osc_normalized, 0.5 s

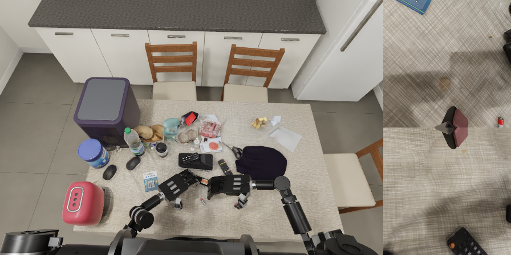R 304 -241 66, -78 49 -39, 61 43 -66, 113, tips -36 85 166, 54 205 223, 49 232 198, 59 249 164. L 317 46 49, -35 -79 -51, -85 4 52, 115, tips -32 -93 163, 49 -213 208, 51 -237 180, 46 -258 151. Camera 79 -17 1371, 47 1 -88, 3 -100 0

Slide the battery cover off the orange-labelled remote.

[0.000, 0.000, 0.000, 0.000, 0.000, 0.000, -0.92, 0.000, 0.000, 0.000, 0.000, 0.000, 0.000, 0.000, 0.000, 0.000, 0.000, 0.000, 0.000, 0.024, 0.071, -0.005, -0.015, 0.000, 0.013, -0.88, 0.000, 0.000, 0.000, 0.000, 0.000, 0.000, 0.000, 0.000, 0.000, 0.000, 0.000, 0.000]
